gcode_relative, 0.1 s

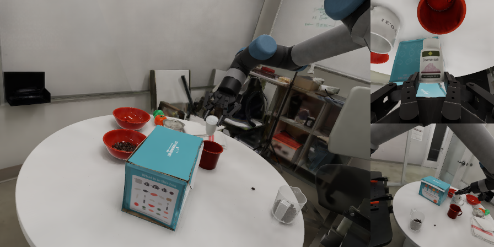R 664 -156 200, -20 68 -71, -95 -31 -3, 39. Camera 237 520 506, 57 -71 -40, -70 -68 22

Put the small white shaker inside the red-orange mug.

G91 G1 X0.4 Y0.3 Z0.3 A0.1 B-0.2 C0.1 S0.3
